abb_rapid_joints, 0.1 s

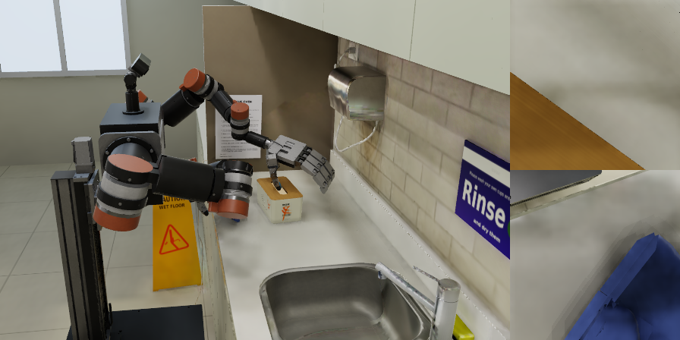R joints -18 97 145 105 147 57 109, 267 22 29, -3 -6 -100, -83 -55 5, 76, tips -101 -53 143, -123 -146 145, -94 -160 142, -69 -179 139. L joints -42 111 -152 69 -47 -31 99, 571 32 115, 18 35 -92, 97 -21 11, 145, tips -104 35 147, -158 206 126, -126 220 127, -95 235 127. Camera 173 -1768 840, 13 93 -34, 99 -14 0
T_ROB_R: MoveAbsJ [-18.0,96.9,144.9,105.3,146.7,56.5,109.2], vmax, fine, tool0;
T_ROB_R: g_MoveTo 75.7;
T_ROB_R: Set_thumb [-100.6,-53.0,143.0];
T_ROB_R: Set_index [-123.3,-146.0,144.9];
T_ROB_R: Set_middle [-93.9,-159.9,141.8];
T_ROB_R: Set_ring [-68.5,-179.5,139.3];
T_ROB_L: MoveAbsJ [-42.2,110.6,-151.8,69.1,-47.4,-31.4,99.2], vmax, fine, tool0;
T_ROB_L: g_MoveTo 144.6;
T_ROB_L: Set_thumb [-104.3,34.6,147.3];
T_ROB_L: Set_index [-157.7,205.8,126.1];
T_ROB_L: Set_middle [-125.7,219.7,127.5];
T_ROB_L: Set_ring [-94.9,235.1,126.6];

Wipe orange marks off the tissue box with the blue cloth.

T_ROB_R: MoveAbsJ [-14.6,96.2,145.5,106.3,148.5,54.9,110.2], vmax, fine, tool0;
T_ROB_R: g_MoveTo 85.7;
T_ROB_R: Set_thumb [-100.7,-51.7,143.6];
T_ROB_R: Set_index [-127.3,-151.7,145.0];
T_ROB_R: Set_middle [-97.6,-165.4,142.1];
T_ROB_R: Set_ring [-71.4,-184.2,139.5];
T_ROB_L: g_MoveTo 144.5;
T_ROB_L: Set_thumb [-104.2,35.2,147.2];
T_ROB_L: Set_index [-158.2,206.5,125.6];
T_ROB_L: Set_ring [-95.2,235.6,126.2];
